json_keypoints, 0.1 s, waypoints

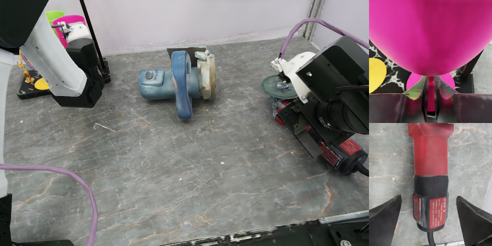R 197 -257 88, 73 -13 -67, 30 -82 49, 80. L 555 304 56, 91 40 -7, 40 -92 0, 8. Camera -144 24 441, 73 -2 -68, -6 -100 -4
{"right": {"points": [108.8, -240.7, 168.5, 181.9, -215.7, 64.0, 211.4, -297.7, 112.8]}, "left": {"points": [445.0, 256.5, 64.1, 560.3, 291.5, 56.0, 549.0, 317.3, 56.0]}}

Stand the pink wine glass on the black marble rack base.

{"right": {"points": [108.6, -240.8, 168.5, 181.8, -215.3, 64.1, 211.5, -297.6, 112.8]}, "left": {"points": [442.9, 257.1, 62.6, 565.8, 274.0, 54.2, 540.1, 334.2, 53.7]}}
